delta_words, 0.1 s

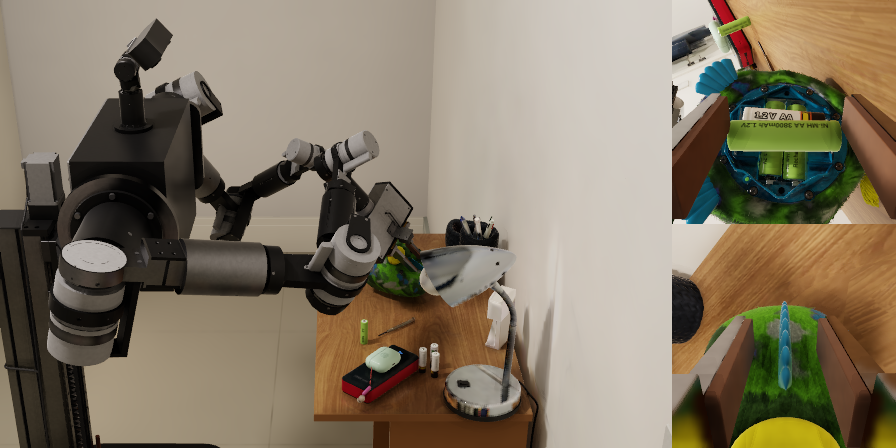R 159 980 1869, 61 78 17, -47 52 -72, 26. L 46 1025 1991, 21 34 -92, 28 88 39, 49. Camera 1083, 0 43 90, 100 0 0

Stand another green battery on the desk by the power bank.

R left 11 up 14 near 2 tipaway 0 close 1 L left 3 up 21 away 3 tipnear 3 ccw 5 tipleft 14 close 6
